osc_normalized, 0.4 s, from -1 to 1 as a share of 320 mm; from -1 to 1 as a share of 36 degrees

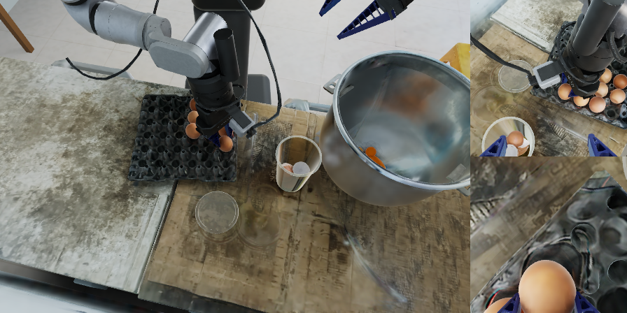R 415 -8 84, 19 19 -96, 70 -72 0, 37. L 391 181 432, 28 -71 -64, -93 -38 0, 58. Camera 820 17 783, -46 0 -89, 0 100 0

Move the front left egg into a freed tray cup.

[0.000, 0.000, -0.012, -0.002, 0.004, -0.004, 0.08, 0.000, 0.000, 0.000, 0.000, 0.000, 0.000, -0.13]
